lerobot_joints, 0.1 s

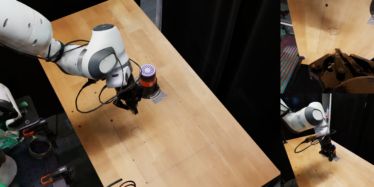R joints 21 9 -19 -134 -36 142 103, 531 -48 154, 9 -40 -91, 96 29 -3, 0. Camera 295 -613 1157, 24 51 -83, 90 -43 -1
{"j1.pos": 20.9, "j2.pos": 8.9, "j3.pos": -19.3, "j4.pos": -133.9, "j5.pos": -35.7, "j6.pos": 142.4, "j7.pos": 102.9, "grip.pos": 0}

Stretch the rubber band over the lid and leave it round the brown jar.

{"j1.pos": 9.5, "j2.pos": 16.1, "j3.pos": -13.7, "j4.pos": -133.7, "j5.pos": -6.5, "j6.pos": 152.7, "j7.pos": 73.9, "grip.pos": 0}
